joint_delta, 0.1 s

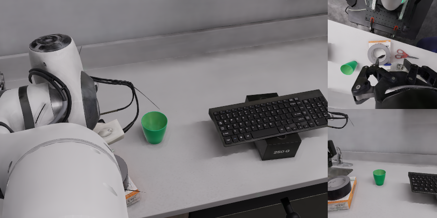R joints -5 -40 14 -156 10 117 -14, 329 56 171, -1 0 -100, -26 97 0, 82. Camera -194 11 874, 66 -19 -72, -27 -96 1

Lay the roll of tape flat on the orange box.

done
